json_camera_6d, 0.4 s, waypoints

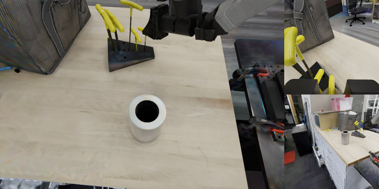R 14 -233 638, -73 -35 58, 67 -52 53, 10. Camera 574, 1 -46 -89
{"arm": {"position": [0.014, -0.233, 0.638], "rotation": [-0.108, -0.780, -0.616, 0.669, -0.516, 0.535], "gripper": 0.010}}

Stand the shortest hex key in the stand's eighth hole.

{"arm": {"position": [0.011, -0.227, 0.639], "rotation": [-0.129, -0.771, -0.623, 0.667, -0.533, 0.521], "gripper": 0.000}}
